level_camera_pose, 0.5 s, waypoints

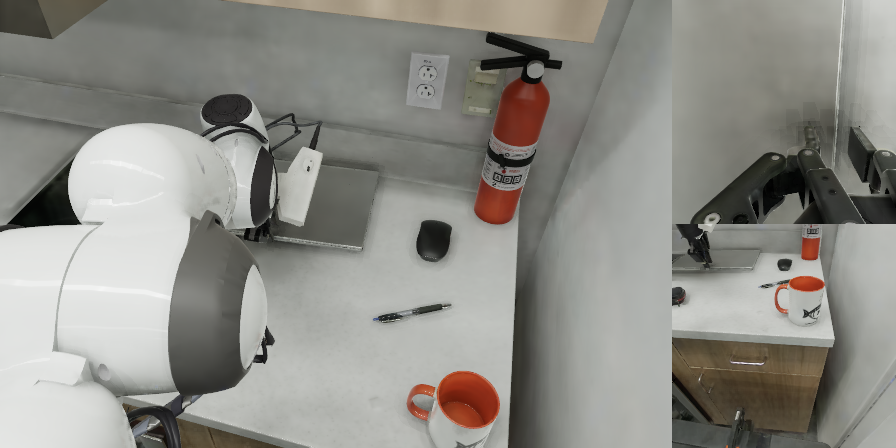R -126 724 720, 6 95 30, -20 30 -93, 26. Camera 764, 0 70 71, 100 0 0
R469681430506595530480530407026

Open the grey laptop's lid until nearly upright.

R469684431506595530480530407026
